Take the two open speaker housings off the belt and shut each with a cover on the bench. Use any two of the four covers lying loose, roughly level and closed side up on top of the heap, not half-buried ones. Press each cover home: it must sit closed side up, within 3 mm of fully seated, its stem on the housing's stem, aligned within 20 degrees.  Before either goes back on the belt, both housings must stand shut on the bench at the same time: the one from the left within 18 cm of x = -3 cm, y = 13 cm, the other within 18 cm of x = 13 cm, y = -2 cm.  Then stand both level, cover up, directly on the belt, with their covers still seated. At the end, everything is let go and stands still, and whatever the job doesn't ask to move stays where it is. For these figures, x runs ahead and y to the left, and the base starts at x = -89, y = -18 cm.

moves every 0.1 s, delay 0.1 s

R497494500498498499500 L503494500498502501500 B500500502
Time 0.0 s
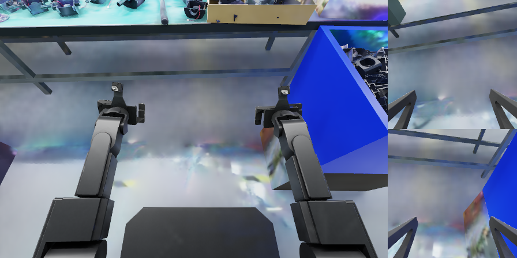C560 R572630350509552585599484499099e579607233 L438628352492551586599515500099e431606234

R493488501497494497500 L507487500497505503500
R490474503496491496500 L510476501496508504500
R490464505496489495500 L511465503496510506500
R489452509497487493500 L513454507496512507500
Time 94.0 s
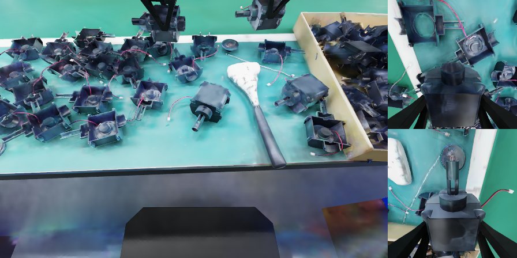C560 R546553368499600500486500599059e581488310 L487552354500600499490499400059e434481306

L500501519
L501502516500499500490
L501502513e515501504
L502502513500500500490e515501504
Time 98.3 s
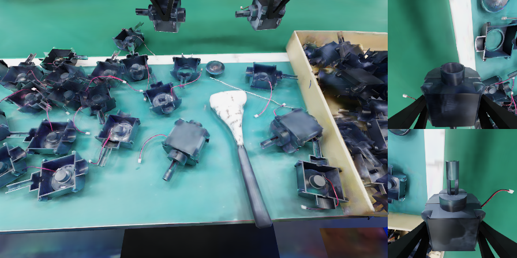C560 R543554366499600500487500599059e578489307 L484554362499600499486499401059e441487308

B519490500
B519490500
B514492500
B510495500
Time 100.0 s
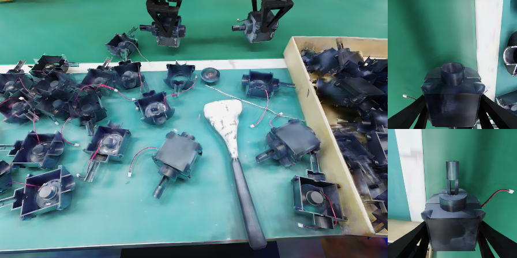C559 R545568369500600501486499599059e582499311 L486569365498600500488500401059e443497312

R502513497 L502510498
R502511498 L502510498
R502509498 L502508498
R502509497 L502507497
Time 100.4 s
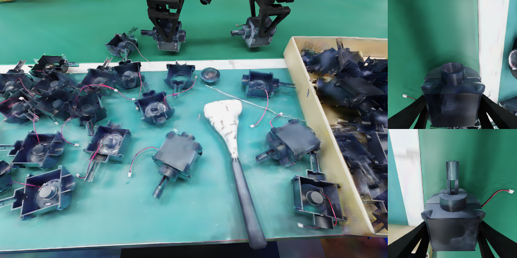C559 R545571369500600501486499599059e582501311 L486572365498600500488500401059e443498312

R502508498 L502506498
R502509498 L502508498
R502510497 L502509497e496509501
R502508497498500500520 L502507498500500500520e496507501
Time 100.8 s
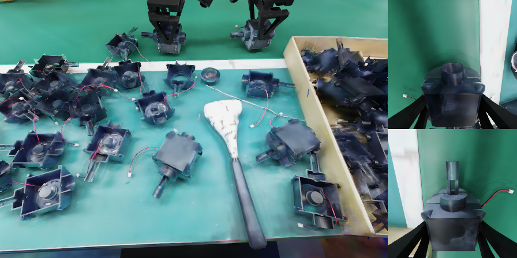C559 R545572369500600501486499599059e582502311 L486573365498600500488500401059e443499313

R502506497499500500520 L502505497500500499520
R502505499499501500518 L499502498500501500518
R502504498 L499502497
R501505498 L499502498
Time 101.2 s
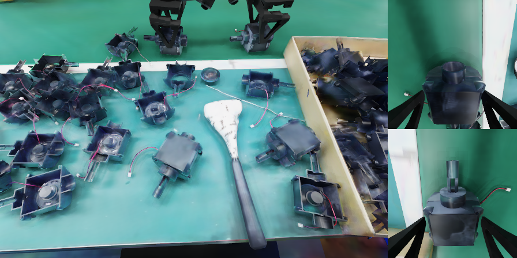C559 R545573369500600501486499599076e582503312 L487574365498600501489501401076e443501313

R501504499 L499502498
R501504498 L500502497
R501503499 L499502498
L499502499
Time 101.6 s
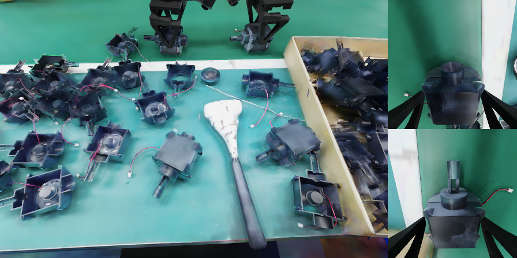C559 R545574368500600500486500599076e582503312 L487574365498600501488501401077e443501313

L498502500
hold
hold
hold
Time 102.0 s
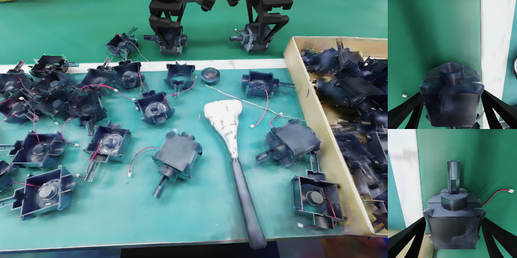C559 R545574368500600500486500599076e582503312 L487575365498600501488500401077e443501313

R501493500 L500492500
R501486500 L500485500
R502474502 L501473501
R502462503 L499463502
R502453506504500499500 L499454505503499501500
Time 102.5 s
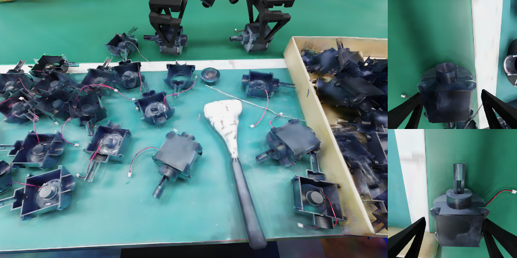C559 R545571367498600496487503599076e582501311 L488571363500600498487498401077e443499312

R501454505503499499500 L498455505
R500465503 L498465504
R500473504502500498500 L500471504
R495483502 L499481505
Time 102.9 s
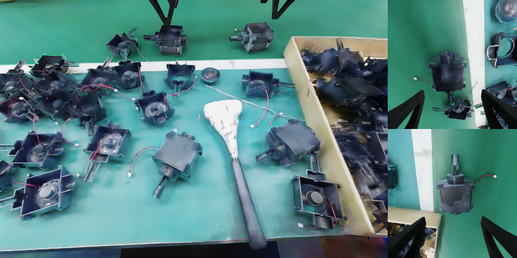C559 R547557368498600498488502599076e580493309 L488558363500600498487498401077e443492310

R495490502502498498500 L500488505e508488497
R496494501 L501493504e508491498
R496494501 L501491504
R495494500 L503491504
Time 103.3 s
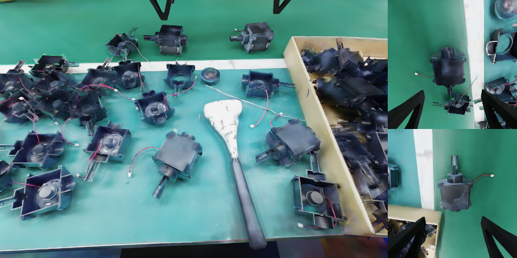C559 R547555368498600498488502599076e579491309 L486556363499600498488498401077e444489309

R495494501 L503491504
R496494500 L502493502
R497496500 L501496501
hold
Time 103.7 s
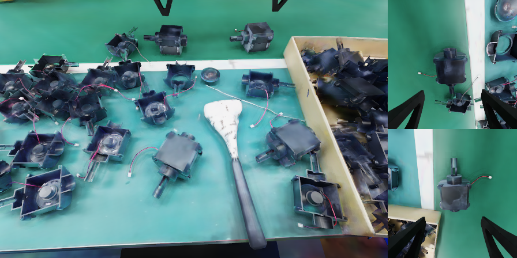C559 R546553368498600499487501599076e579490309 L487554364499600500488500401077e445488309

hold
hold
hold
hold
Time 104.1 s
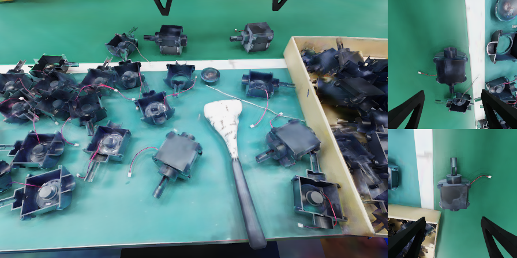C559 R546553368498600499487501599076e579490309 L487554364498600500488500401077e445488309

hold
hold
hold
hold
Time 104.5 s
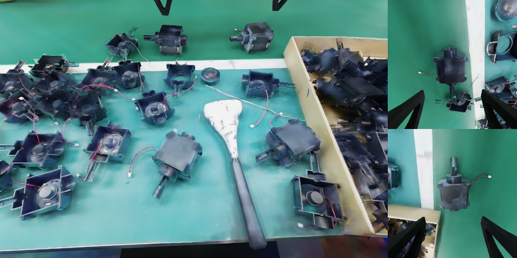C559 R546553368498600499487501599076e579490309 L487554364498600500488500401077e445488309

hold
hold
hold
hold
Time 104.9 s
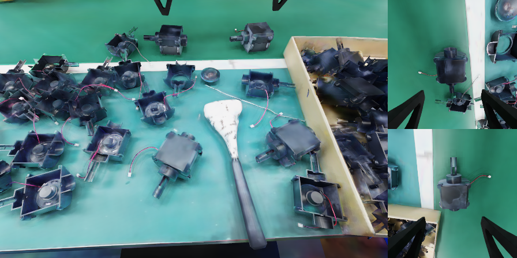C559 R546553368498600499487501599076e579490309 L487554364498600500488500401077e445488309

done
